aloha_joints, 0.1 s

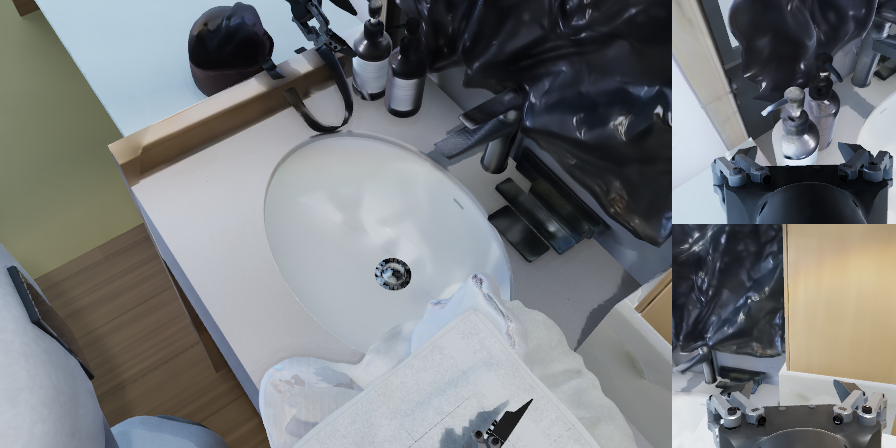R joints -123 33 108 138 90 -37 -3, 421 -330 279, 92 26 -30, 27 -96 -1, 90. L joints 115 30 -67 -87 -94 24 18, 646 295 120, 58 -41 -70, -58 -82 -1, 90. Camera 187 -329 821, 30 43 -85, 83 -56 0
[2.002, 0.524, -1.171, -1.514, -1.638, 0.412, 0.316, 1.00, -2.147, 0.583, 1.891, 2.405, 1.571, -0.639, -0.054, 1.00]

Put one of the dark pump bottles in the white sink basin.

[2.041, 0.554, -1.176, -1.492, -1.656, 0.388, 0.307, 1.00, -2.147, 0.583, 1.891, 2.405, 1.571, -0.639, -0.054, 1.00]
